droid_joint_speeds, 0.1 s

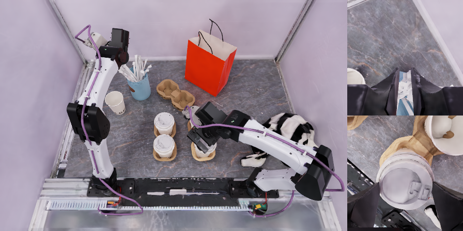R joints 51 72 62 -54 0 1, 167 -95 149, 28 34 -90, 77 -64 0, 77. L joints -11 114 117 -53 -42 -60, 506 304 254, 60 57 -57, 79 -52 31, 17. Camera -172 4 953, 49 3 -87, 1 -100 -3

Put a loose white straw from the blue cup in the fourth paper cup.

[-0.01, 0.00, 0.00, -0.01, -0.02, -0.01, 0.14, 0.02, 0.04, -0.03, 0.06, 0.01, -0.02, 0.81]
